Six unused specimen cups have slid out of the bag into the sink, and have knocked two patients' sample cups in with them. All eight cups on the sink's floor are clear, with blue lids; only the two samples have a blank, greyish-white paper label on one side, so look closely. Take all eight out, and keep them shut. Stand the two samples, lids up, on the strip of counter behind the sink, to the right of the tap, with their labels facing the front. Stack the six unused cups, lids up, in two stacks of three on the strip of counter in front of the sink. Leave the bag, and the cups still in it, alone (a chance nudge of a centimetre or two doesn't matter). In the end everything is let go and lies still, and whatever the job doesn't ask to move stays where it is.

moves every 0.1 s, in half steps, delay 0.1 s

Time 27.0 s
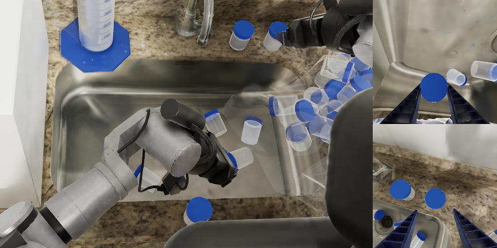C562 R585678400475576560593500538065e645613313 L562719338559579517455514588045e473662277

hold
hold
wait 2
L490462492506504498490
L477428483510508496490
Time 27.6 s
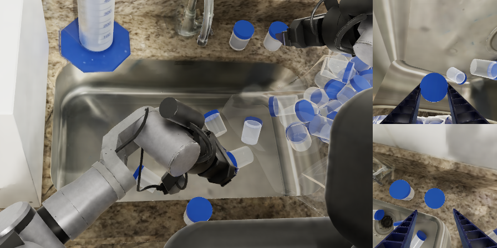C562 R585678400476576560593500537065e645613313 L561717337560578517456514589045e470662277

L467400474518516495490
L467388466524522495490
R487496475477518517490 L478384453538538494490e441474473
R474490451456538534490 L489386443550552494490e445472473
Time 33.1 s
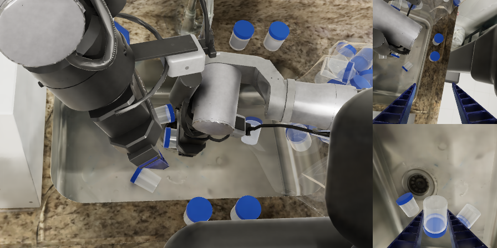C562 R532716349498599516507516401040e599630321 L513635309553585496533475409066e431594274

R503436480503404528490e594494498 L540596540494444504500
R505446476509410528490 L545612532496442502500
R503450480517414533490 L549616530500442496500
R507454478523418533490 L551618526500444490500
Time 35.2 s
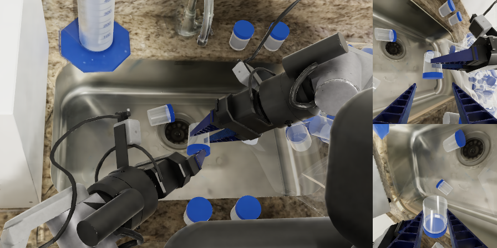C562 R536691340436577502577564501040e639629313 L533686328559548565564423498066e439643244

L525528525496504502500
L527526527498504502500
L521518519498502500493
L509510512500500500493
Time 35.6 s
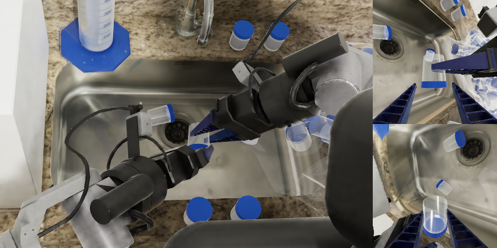C562 R536691340436577502577564501040e639629312 L538691333560550562564423499065e441647251

L506506504500500500469
L502504502500500500473
L502502500500500500484
L502502500500500500490
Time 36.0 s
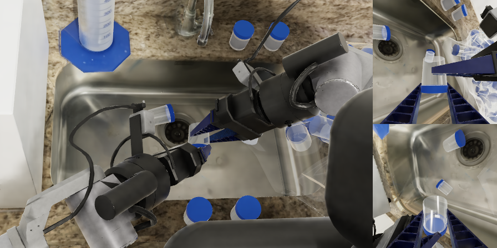C562 R537691340436577502577564501040e639629312 L539692334560550562564423499044e442648252

L500502500500500500490
L500502500500502500490
R498500500500498500525
R498498500500498502525
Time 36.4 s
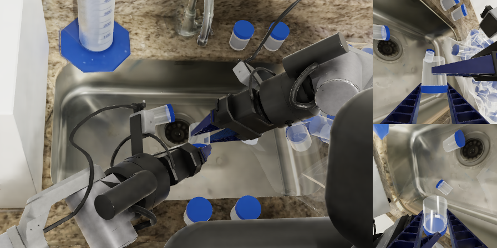C562 R537691340436577502577564502043e639628312 L539692334561550562564423498044e442648252

R510486500500500500517 L508484490486494493490
R522476501 L517468479471488487490
R536460500 L543436470447480472490
R544448500 L560422465426474463490
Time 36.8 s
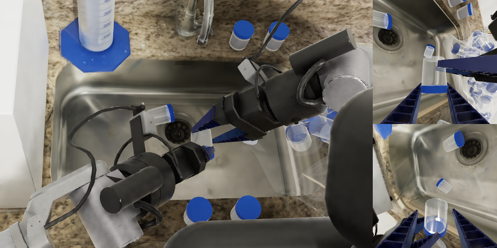C562 R539687339436576501577564501063e641627312 L541689330560557556558420518044e444649255

R523482513526476495492 L562406457418472460490e555538571
R497520524550452490492 L556404448414472462490e563536569
R475548523559438485495 L549414438409474466490
R470562533563434479500 L539428434409478470490
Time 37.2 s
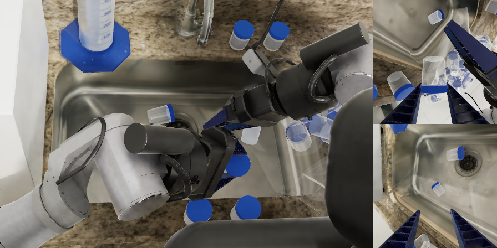C562 R542686343438579506575556535056e642624313 L553672318569567528526442577044e454656268

R468566535561430477500 L529462439419482480490
R472566539559428475500e439526521 L525488445428488489490
R472570549555426472500e429524519 L516512461452492494490
R472574551551426470500 L509526480474496497490
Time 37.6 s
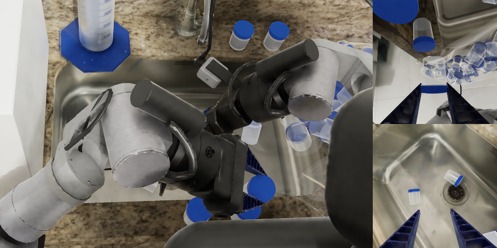C562 R536700352447584514547515587056e629628318 L560666305576565498510491599044e460658275

R475574559549428468500 L505520488486498499490
R477574557546428466500 L502506496
R482564553537438470500
R486556547531450473500
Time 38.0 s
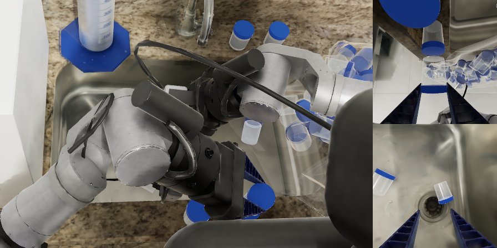C562 R529714363458589518493477597056e613630321 L560669303576565493509500600044e461659273

R490546536521466481500
R491540522511480488500
R497522512504492494500
R502508504
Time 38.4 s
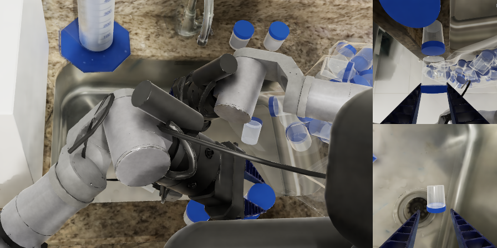C562 R527723369463590521469466589056e602631321 L560669303576565493509500600044e461659273

hold
hold
hold
hold
R492516504 L500508500
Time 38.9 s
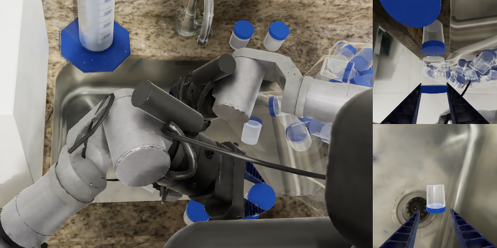C562 R527723369464591522468466589056e601632321 L560669303576564493509500600044e461659272

R484534509 L500518500
R483544511 L498518500
R489546514 L498512500
R494532510 L500506500500500500523
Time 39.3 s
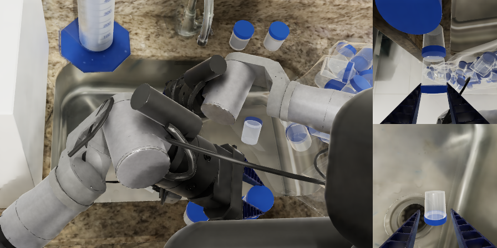C562 R523730371464591521467466588056e594635319 L560672303576564493509500600044e461660271

R498518506 L500504500500500500523
R500508504500502500472 L494498502500500500516
R498504500500500500472 L490494502
R500502500500500500484 L478484505
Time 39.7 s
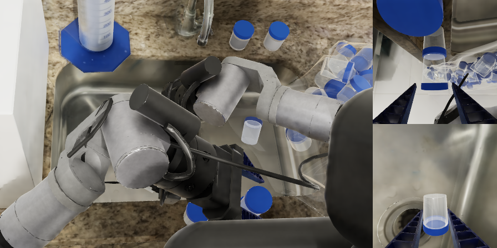C562 R522733372464591522467466588042e590637317 L560672303576564493509501600065e461659271

R500502500500500500488 L470476505
R502490496498504502488 L464470506
R504478494496506502488e523476519 L462466506
R521454481490516506490e559462531 L476478505
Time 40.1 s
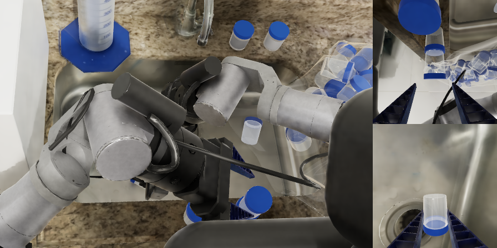C562 R522732371464591521470467589040e592636317 L554667303576564492509501600066e457657271

R533434469484528509490 L492494504
R542432456477534513490
R536432448475538517490
R523462469486522509490
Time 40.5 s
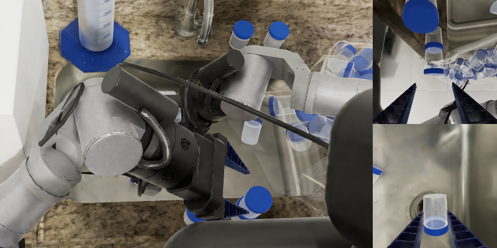C562 R530720364461590517494479598040e606629322 L552665303576564493509500600066e455656271

R505490488
hold
hold
hold
